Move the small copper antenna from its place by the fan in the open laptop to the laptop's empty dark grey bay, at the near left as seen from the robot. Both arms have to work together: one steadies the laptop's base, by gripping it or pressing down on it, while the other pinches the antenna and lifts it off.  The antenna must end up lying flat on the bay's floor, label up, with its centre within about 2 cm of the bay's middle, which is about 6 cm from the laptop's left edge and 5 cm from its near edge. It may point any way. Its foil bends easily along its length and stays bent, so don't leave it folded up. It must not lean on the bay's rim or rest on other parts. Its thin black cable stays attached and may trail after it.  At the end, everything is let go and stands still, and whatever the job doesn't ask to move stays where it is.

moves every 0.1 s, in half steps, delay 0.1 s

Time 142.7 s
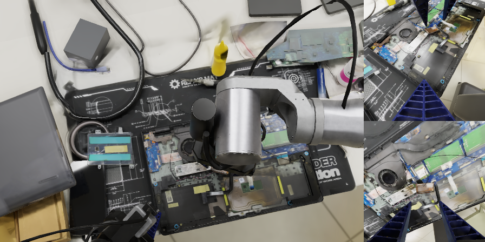C573 R518722289500600500596500471053e583646283 L488722266553564556573500431000e440691165

R501512502 L502514499
R504508499 L502508501
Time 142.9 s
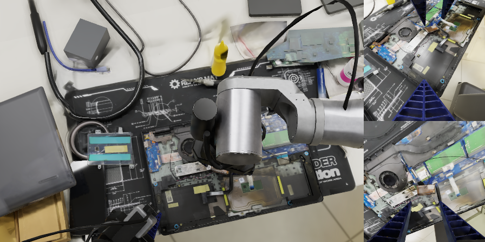C573 R518723289499600501596501470053e583646283 L489724266553564556573500431000e440691165

R502508499499498502500 L502508501
R502512501501498504500 L502510501
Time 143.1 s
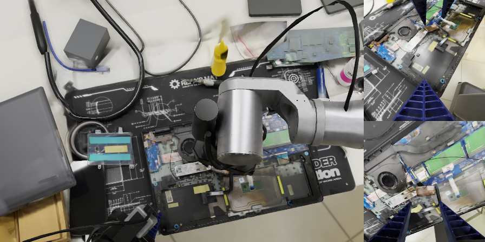C573 R518723289499600500596501471053e584646283 L489724266553564556573500431000e440691165

R502514501 L502512501500502500500
R502508499 L502508501
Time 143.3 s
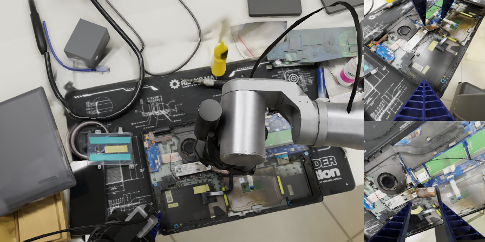C573 R519724290497600501596503471053e585647283 L489725266553564556572500431000e440691165

R500508500499500502500 L502506501
R500512500 L502508501
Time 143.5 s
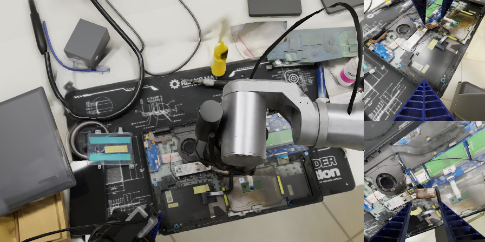C573 R519725290497600501596503471053e585647282 L489726266553564555572500431000e440691165

R502514501501498502500 L502510501
R502508501 L502508501
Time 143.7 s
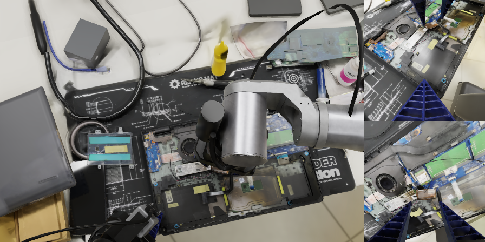C573 R518726290496600501596504471053e585648282 L489727266553564555572500430000e440691165

R502508499 L502508501
R501510498499498504500 L502510501
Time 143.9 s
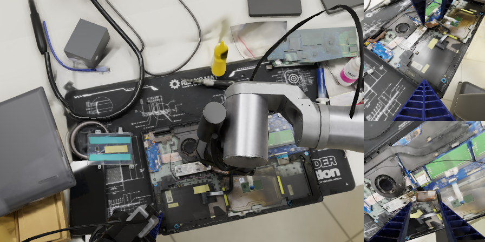C573 R519727290495600502596505471053e586648282 L489728266553564555572500430000e440691165

R501514498 L501512498
R502508499 L500508500
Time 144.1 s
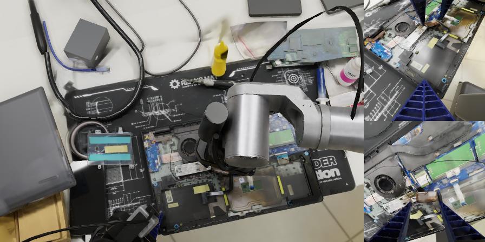C573 R519729290494600501596506472053e587649282 L489729266553564555572500430000e441691164

L502506501
L502506501
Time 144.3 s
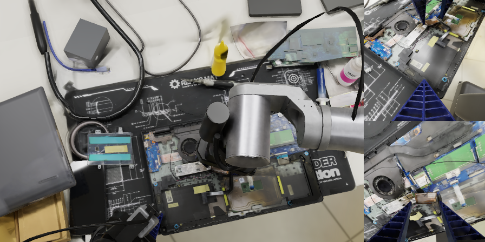C573 R519729290494600501596506472053e587649282 L489730266553564555572500431000e441691164

L502506501
L500508500
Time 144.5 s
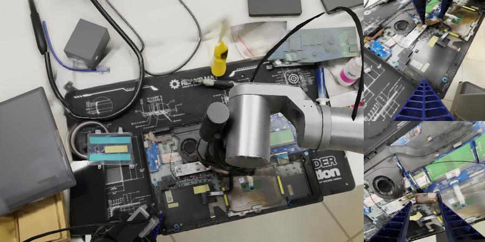C573 R519729290494600501596506472053e587649282 L489730266553564555572500430000e441691164

L501510498
L501512498
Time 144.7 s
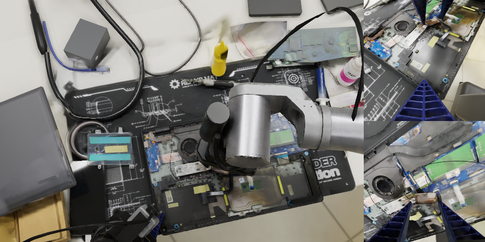C573 R519729290494600501596506472053e587649281 L489730266553563556572501430000e441691164

L500500500500500500500
hold
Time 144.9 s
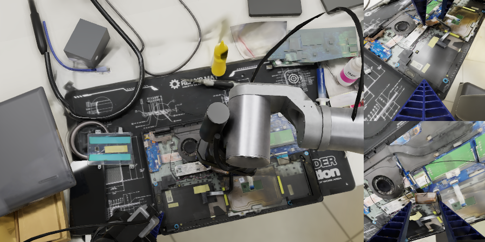C573 R519729290494600501596506472053e587649281 L489730266553563556572501430000e441691164

hold
hold
hold
L500504500
L500504500
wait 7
R502504501
R501508502
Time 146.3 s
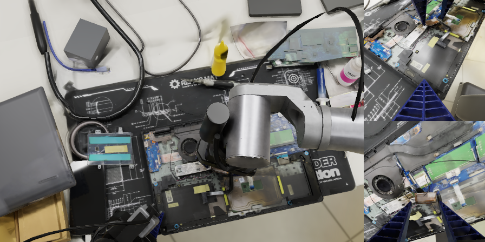C573 R519729290494600501596506472053e587649281 L489730266553563556572501430000e441691164

R501510502
R502508501
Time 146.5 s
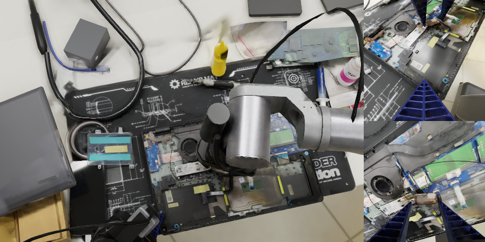C573 R519730290494600501596507472053e587650281 L489730266553563556572501430000e441691164

R502506501
R502506501
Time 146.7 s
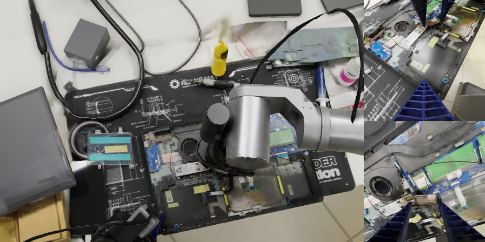C573 R519730290494600501596507472053e587650281 L489730266553563556572501430000e441691164

R500500500
hold
R500498500
hold
R500502500
hold
R502502501500500500481
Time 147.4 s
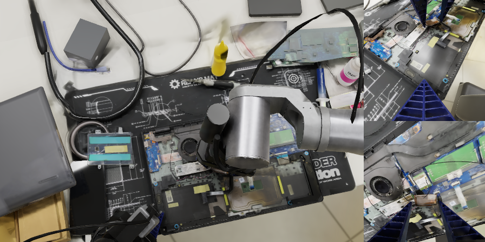C573 R519730290493600501596507473052e587650281 L489730266553563556572501430000e441691164

R502502501500500500481
R504502499500500500490
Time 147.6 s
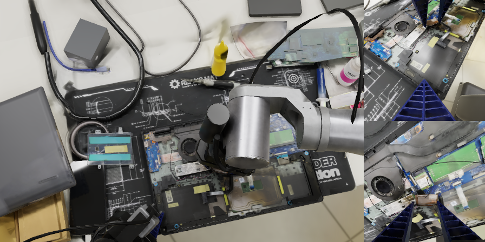C573 R518730290493600501596507473041e587650281 L489730266553563556572501430000e441691164

R504502499
R504502499
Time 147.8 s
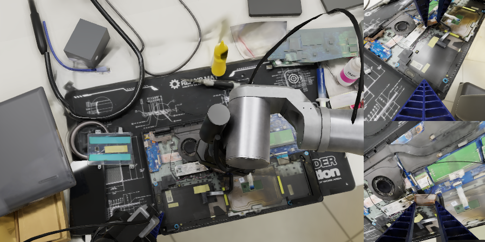C573 R518730290492600502596508473037e587650281 L489730266553563556572501430000e441691164

R504502499
R502496492499500498506
R501490488
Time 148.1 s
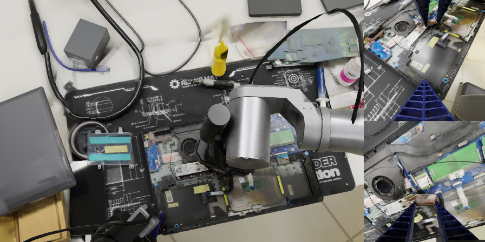C573 R518730290493600501596507473037e587650281 L489730266553563556572501430000e441691164

R495478482
R487466480
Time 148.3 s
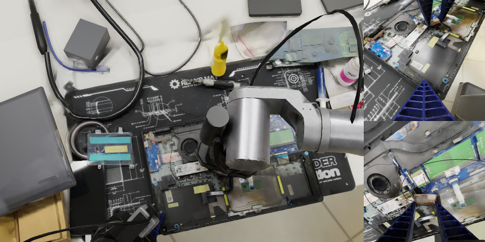C573 R519730288494600500596505473037e587650281 L489730266553563556572501430000e441691164

R488474490
R492488500
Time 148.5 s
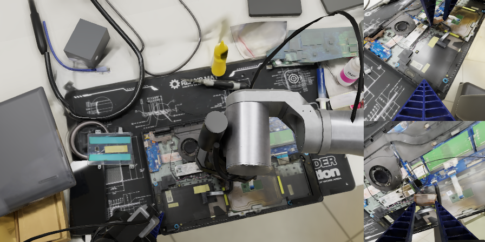C573 R518727286494600500596505473037e587649282 L489730266553563556572501430000e441691164

R497496503
R495496503
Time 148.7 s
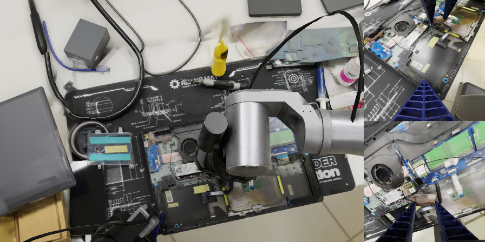C573 R518726286494600500596506473037e587649282 L489730266553563556572501430000e441691164

R495496503
R495496503
R495496503
R497496503
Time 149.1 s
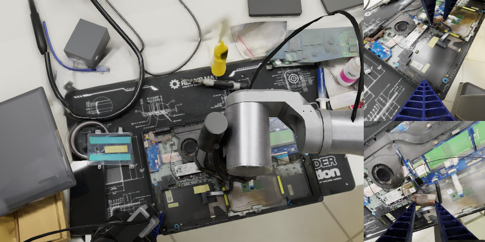C573 R518726286494600501596506473037e587648282 L489730266553563556572501430000e441691164

hold
hold
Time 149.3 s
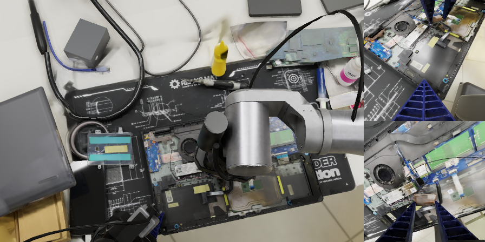C573 R518726286494600501596506473037e587648282 L489730266553563556572501430000e441691164

hold
hold
R479498479501500498500
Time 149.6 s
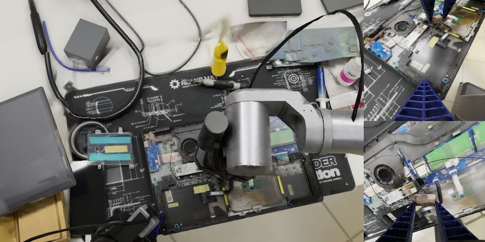C573 R518726286494600501596506473037e586648282 L489730266553563556572501430000e441691164

R459496461499500496500
R450500450
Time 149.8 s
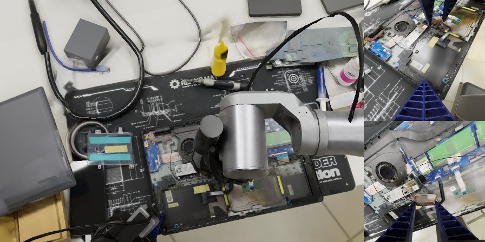C573 R513725282495600501596505472037e582649282 L489730266553563556572501430000e441691164

R454506456499500496500
R460508459500500494500
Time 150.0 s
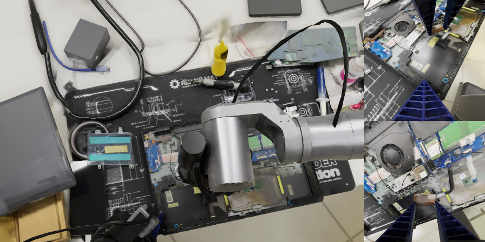C573 R509725278495600500596505472037e578650283 L489730266553563556572501430000e441691164

R477504479
R485510485
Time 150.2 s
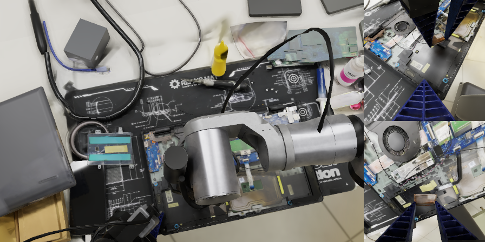C573 R505726275497600500596503472037e573651283 L489730266553563556572501430000e441691164

R484518483
R483518479499498496500
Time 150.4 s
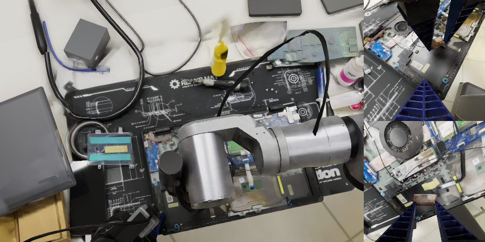C573 R504727273497600501596503472037e571652282 L489730266553563556572501430000e441691164

R485516485
R488512490
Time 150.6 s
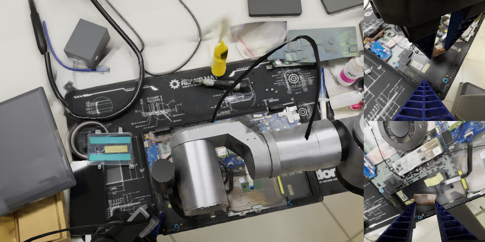C573 R502729271498600500596501473037e568653282 L489730266553563556572501430000e441691164

R492510491
R494508492
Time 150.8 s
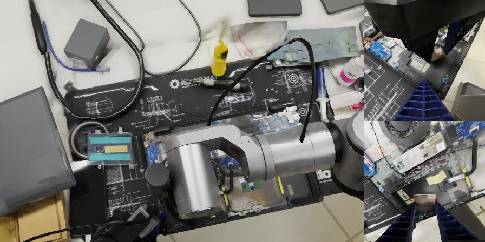C573 R501730270499600500596501473037e566654281 L489730266553563556572501430000e441691164

R494508492
R495506495
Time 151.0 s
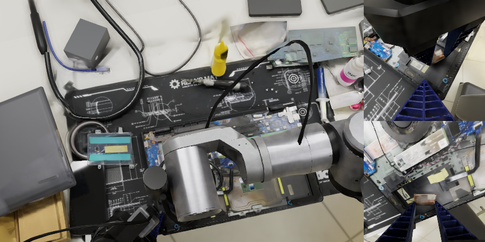C573 R500730269499600500596501473037e565654281 L489730266553563556572501430000e441691164

R499510498
R500514500
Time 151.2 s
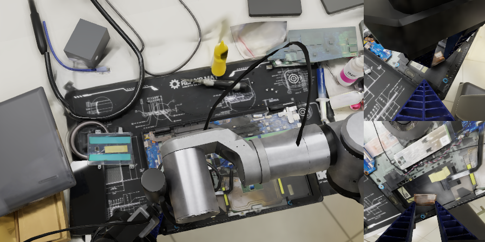C573 R499731269499600500596501473037e565654281 L489730266553563556572501430000e441691164

R502510499
R502504499
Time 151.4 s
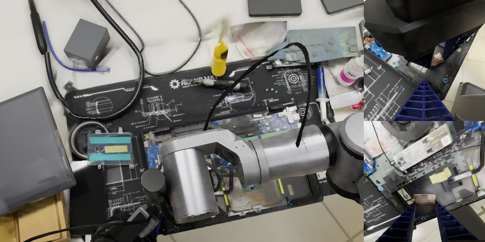C573 R499732269499600500596501472037e565655281 L489730266553563556572501430000e441691164

hold
hold
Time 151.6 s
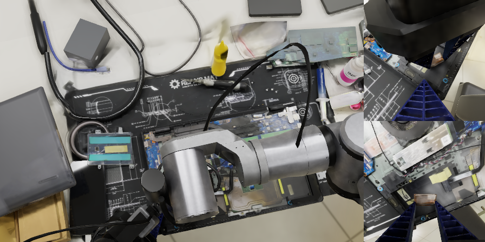C573 R499732269499600500596501472037e565655281 L489730266553563556572501430000e441691164

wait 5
R500500500501500498514
R500500500501500498512
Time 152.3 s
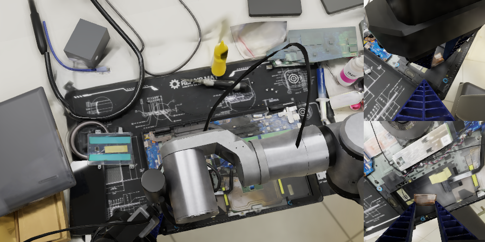C573 R499732269499600500596501473041e564655281 L489730266553563556572501430000e441691164

R501502498498500499507
hold
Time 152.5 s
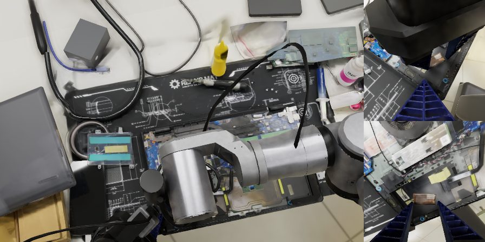C573 R500732269500600500596500473048e564655281 L489730266553563556572501430000e441691164

hold
hold
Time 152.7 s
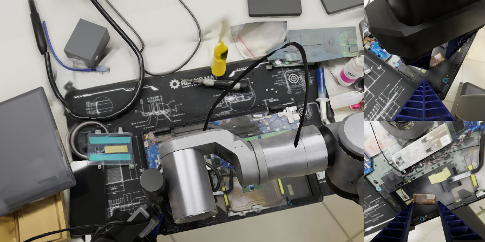C573 R500732269500600500596500473048e564655281 L489730266553563556572501430000e441691164

R498490499 L497494497
R498478499 L495484495
R498450501 L482464484
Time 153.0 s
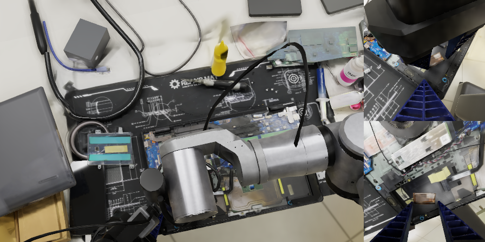C573 R500731269500600499596500473048e564654281 L489729266553564556572501430000e441691164

R497430503 L472452473
R495430505 L467454470
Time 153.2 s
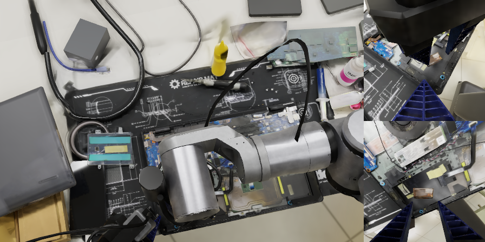C573 R500724269500600499596500473048e564651282 L486724263554564555572500430000e438689162

R497438503 L469458470
R498464501e497466510 L480478484
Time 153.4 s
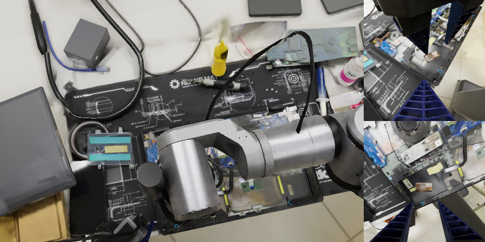C573 R500719269500600499596500473048e564649283 L484721260554564555572500430000e436687159

R498486501e498478506 L493494496
hold
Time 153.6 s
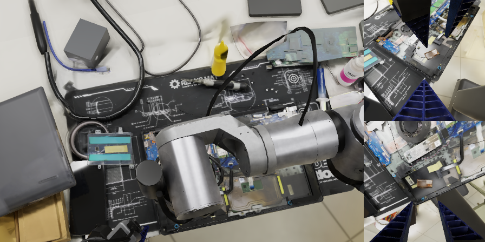C573 R499716269500600499596500473048e564646284 L482719259553564556572501430000e435685158

hold
hold
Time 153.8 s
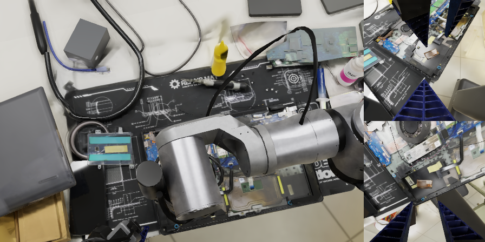C573 R499716269500600500596500473048e564645284 L482719259553564556572501430000e435685158

hold
hold
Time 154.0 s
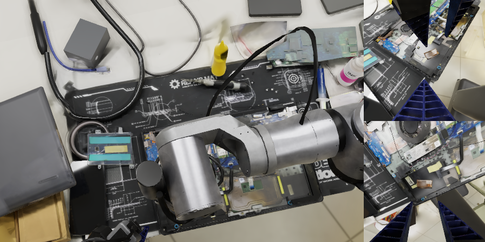C573 R500716269500600500596500473048e564645284 L482719259553564556572501430000e435685158

hold
hold
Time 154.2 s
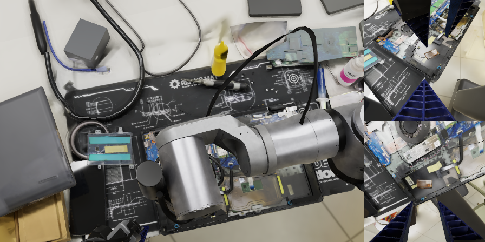C573 R500716269500600500596500473048e564645284 L482719259553564556572501430000e435685158

hold
hold
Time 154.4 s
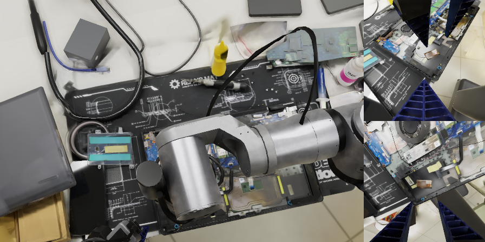C573 R500716269500600500596500473048e564645284 L482719259553564556572501430000e435685158

hold
hold
